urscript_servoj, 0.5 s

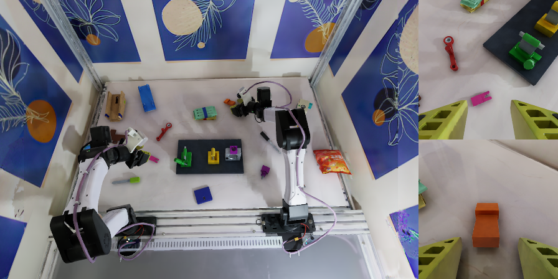R joints 6 139 91 12 -38 -24, 583 -146 17, 57 67 -47, 76 -65 0, 53. L joints 11 62 43 -43 39 50, 260 249 144, 48 -54 -70, -75 -66 0, 41. Camera -169 -15 949, 51 1 -86, -2 -100 -2
servoj([0.1014, 2.4248, 1.5803, 0.2117, -0.6559, -0.4193]) # right
rq_move(109) # right
servoj([0.1938, 1.0752, 0.7466, -0.7461, 0.6750, 0.8808]) # left
rq_move(142) # left

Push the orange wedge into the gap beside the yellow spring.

servoj([0.1227, 2.4482, 1.6065, 0.2010, -0.6318, -0.4172]) # right
rq_move(110) # right
rq_move(140) # left
